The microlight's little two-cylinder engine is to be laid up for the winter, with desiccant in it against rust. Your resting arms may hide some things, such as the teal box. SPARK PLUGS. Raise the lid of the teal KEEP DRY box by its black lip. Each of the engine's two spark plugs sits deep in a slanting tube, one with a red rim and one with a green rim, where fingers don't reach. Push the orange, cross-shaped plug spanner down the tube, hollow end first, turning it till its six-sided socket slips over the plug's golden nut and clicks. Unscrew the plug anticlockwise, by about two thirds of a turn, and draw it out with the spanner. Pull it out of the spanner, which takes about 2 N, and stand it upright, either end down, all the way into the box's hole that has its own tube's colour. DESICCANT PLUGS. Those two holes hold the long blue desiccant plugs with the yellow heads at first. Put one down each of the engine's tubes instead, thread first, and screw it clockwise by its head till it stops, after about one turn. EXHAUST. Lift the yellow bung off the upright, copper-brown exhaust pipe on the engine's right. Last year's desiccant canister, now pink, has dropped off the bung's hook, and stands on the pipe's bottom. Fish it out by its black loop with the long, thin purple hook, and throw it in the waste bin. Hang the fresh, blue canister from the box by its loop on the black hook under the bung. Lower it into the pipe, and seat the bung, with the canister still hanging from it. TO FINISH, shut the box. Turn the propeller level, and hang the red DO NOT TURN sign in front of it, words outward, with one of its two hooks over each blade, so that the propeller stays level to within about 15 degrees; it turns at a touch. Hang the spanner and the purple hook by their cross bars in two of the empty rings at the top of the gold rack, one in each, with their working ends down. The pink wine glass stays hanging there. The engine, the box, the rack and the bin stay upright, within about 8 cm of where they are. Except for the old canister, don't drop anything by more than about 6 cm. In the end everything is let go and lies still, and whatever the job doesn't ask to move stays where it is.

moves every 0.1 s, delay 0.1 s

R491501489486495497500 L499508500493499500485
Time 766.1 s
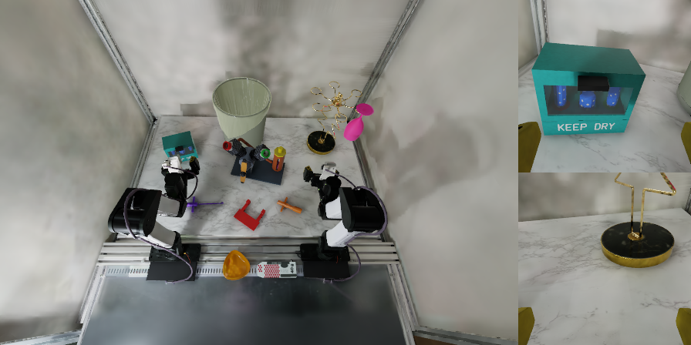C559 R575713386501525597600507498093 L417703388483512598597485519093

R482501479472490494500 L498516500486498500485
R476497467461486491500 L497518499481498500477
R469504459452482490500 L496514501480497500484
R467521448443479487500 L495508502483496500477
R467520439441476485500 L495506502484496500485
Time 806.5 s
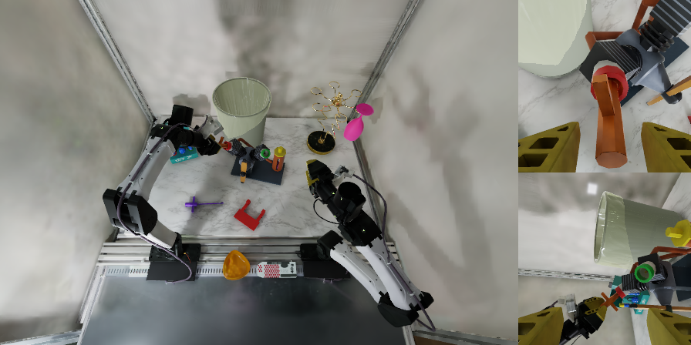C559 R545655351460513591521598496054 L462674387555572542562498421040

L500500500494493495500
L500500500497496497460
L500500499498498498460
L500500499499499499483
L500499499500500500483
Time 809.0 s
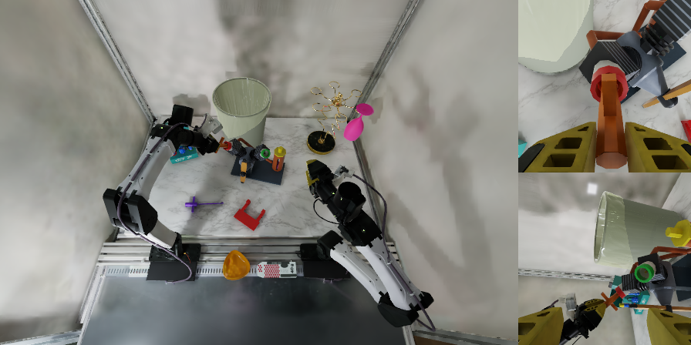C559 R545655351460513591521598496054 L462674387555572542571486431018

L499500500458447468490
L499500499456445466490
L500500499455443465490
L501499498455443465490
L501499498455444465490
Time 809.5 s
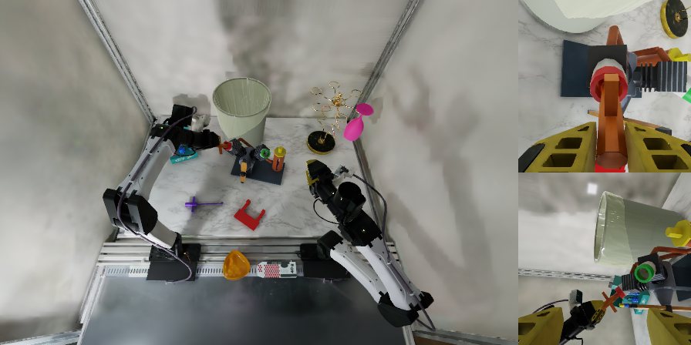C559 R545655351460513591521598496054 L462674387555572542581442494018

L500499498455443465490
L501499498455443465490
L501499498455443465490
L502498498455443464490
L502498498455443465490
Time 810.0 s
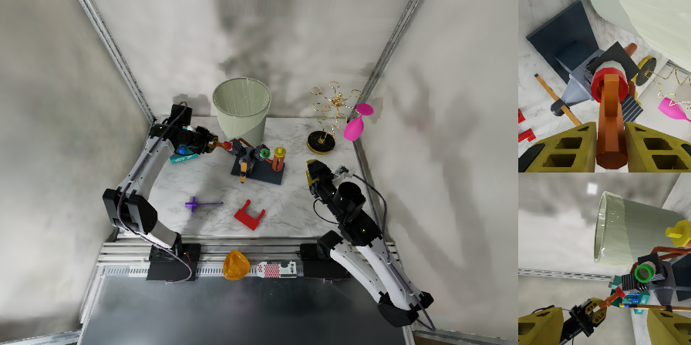C559 R545655351460513591521598496054 L461674387555573542532436570018

L503498498468459474524
L504497499480474483524
L503497499490487491519
L503497500496493495500
L502498500498497498500
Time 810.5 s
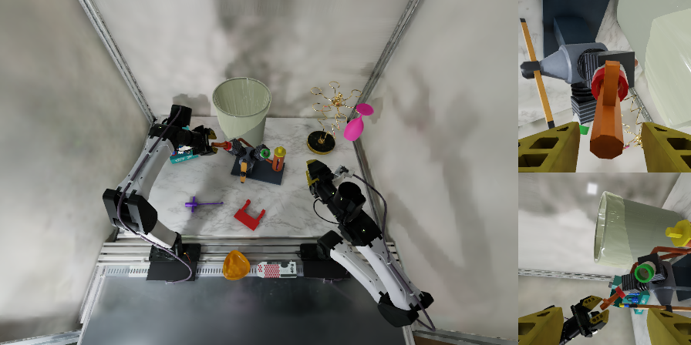C559 R545655351460513591521598496054 L461674387555573541484461591040

L502498500
L502498500513515509500
L501498500526532519500
L500498501537545528500
L499498501544553532500
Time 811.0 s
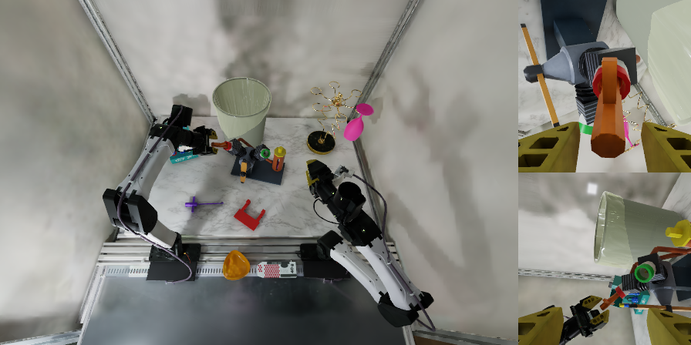C559 R545655351460513591521598496054 L462674387556573540499452588040

L499498501547557535500
L499498501548559536500
L499498501549560536500
L499498502550561537500
L499497502550561537500
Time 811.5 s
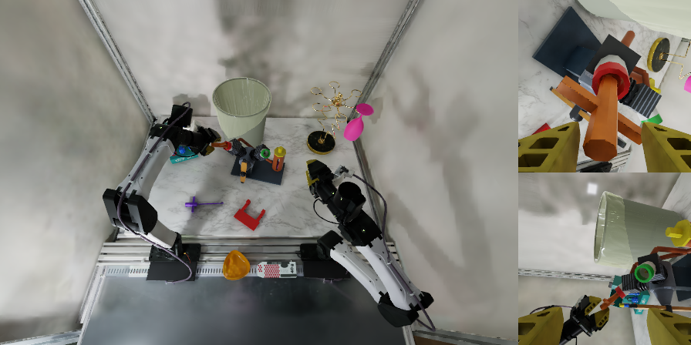C559 R545655351460513591521598496054 L462674387556573540565432533040

L499497502550561537500
L500497502550561537500
L500497502550561537500
L500497502550561537500
L499497502550561537500
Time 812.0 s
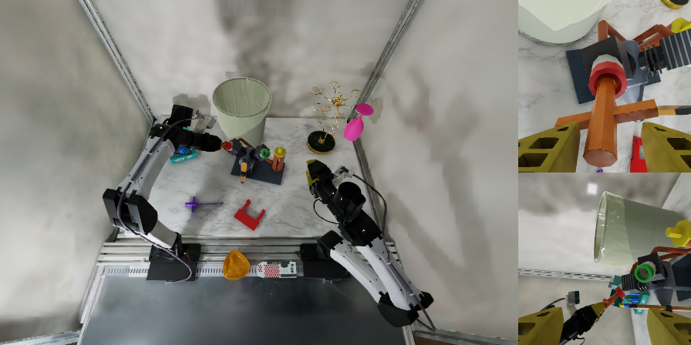C559 R545655351460513591521598496054 L462674387556573540576474441040

L499497502550561537500
L499497502550561537500
L499497502537545527500
L499497502525529518500
L499497502515516510500
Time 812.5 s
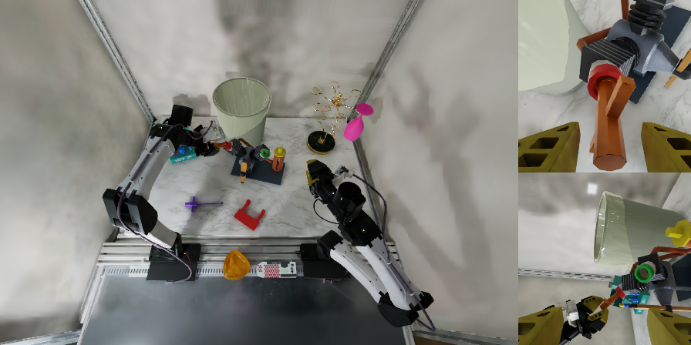C559 R545655351460513591521598496054 L462674387556573540530527409040

L499497502509509506500
L499497502506505504500
L499497502505504503500
L499497501504502502500
L499498501503501501500
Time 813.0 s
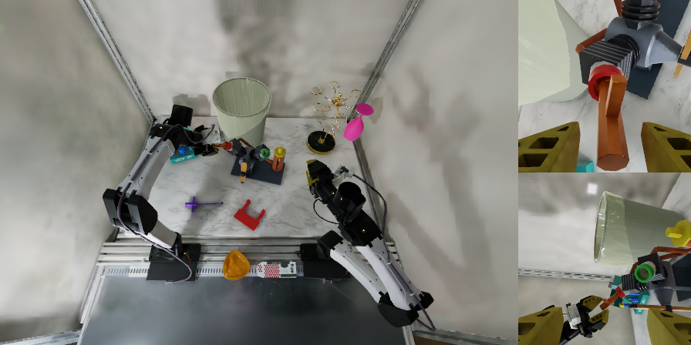C559 R545655351460513591521598496054 L462674387556572540519536409040

L499498501
L499498501
L499498501
L499498501
hold
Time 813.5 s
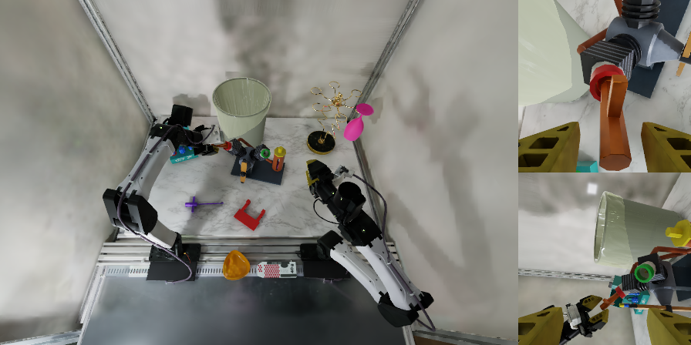C559 R545655351460513591521598496054 L462674387556572541517538409040

hold
L500499499500499500460
L500499499500499500460
L500500499500500500483
L500500499499500500483
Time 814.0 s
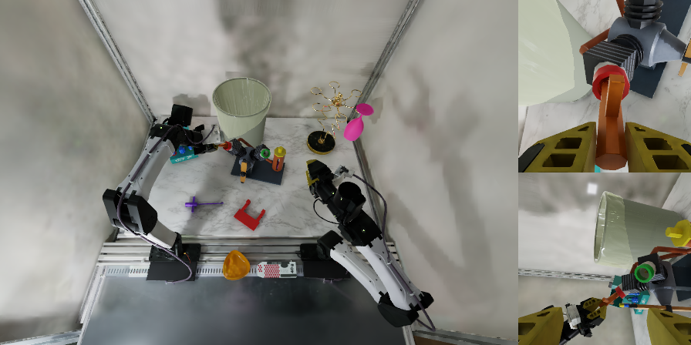C559 R545655351460513591521598496054 L462673387555572542517539410018

L500500499499500500483
L500500499488485491490
L500500499476470482490
L499500499466458474490
L499500499461451470490
L499499499459448468490
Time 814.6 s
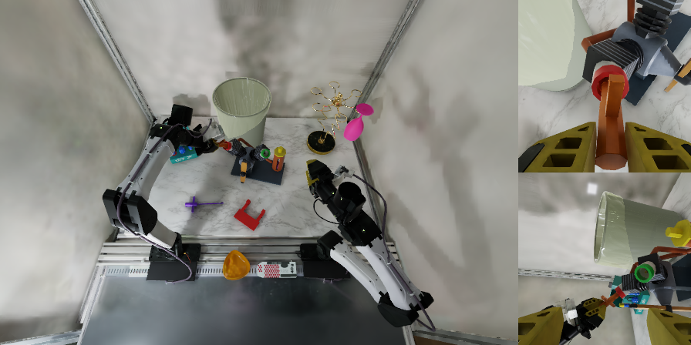C559 R545655351460513591521598496054 L462673387555572542545517412018

L499499499457446467490
L499499499457446466490
L499499499456445466490
L499499499456445466490
L500500499456445465490
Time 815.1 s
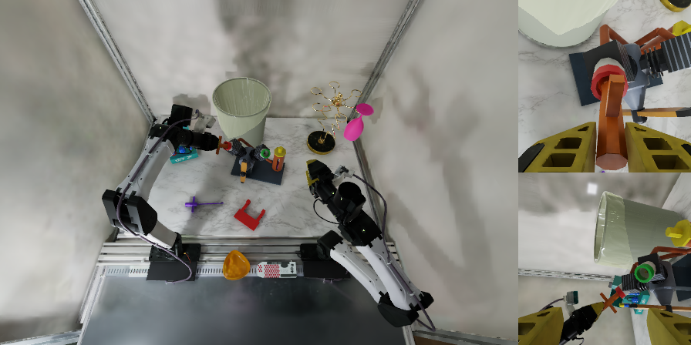C559 R545655351460513591521598496054 L461673387555572542583459462018

L500500498455445465490
L500499498455445465490
L501500498467460474490
L502500498478475483490
L502500498488487490490
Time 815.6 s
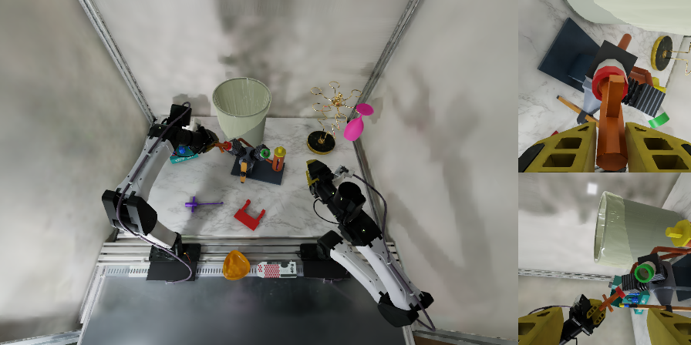C559 R545655351460513591521598496054 L461673387554573543562431539018

L502499498493493494490
L502499498495496496490
L502499498496498496490
L502499498497499497490
L503499498
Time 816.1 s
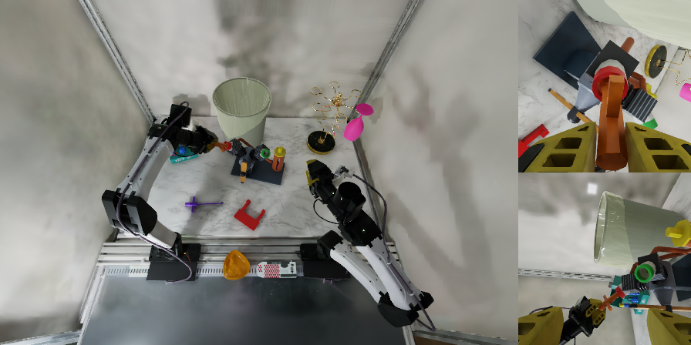C559 R545655351460513591521598496054 L461673387554573543556431546018

L503499499
L503499499
L503499499
L503499499
L503499499
L503499499500502499523
L502499499500502499523
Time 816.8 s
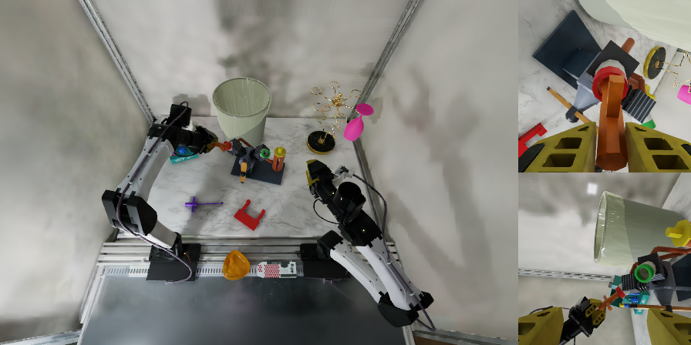C559 R545655351460513591521598496054 L461673387554573542555431547019

L502500499500502500519
L497505501
L495508502500498504500
L495507503500498504500
L489501496512515514500
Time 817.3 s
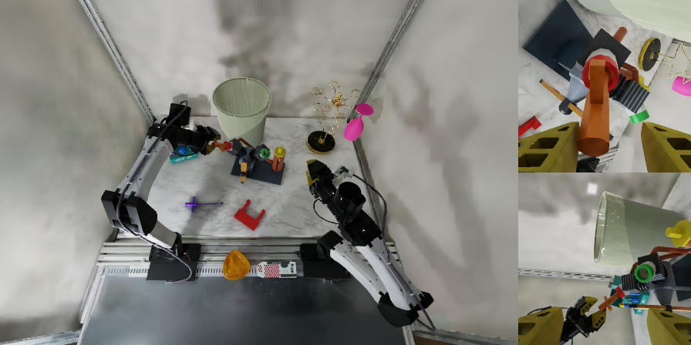C559 R545655351460513591521598496054 L462671386558570541554429546040

L484496488524532523500
L472493484533545536500
L462490484538551544500
L465489487533545546500
L473489489528538546500
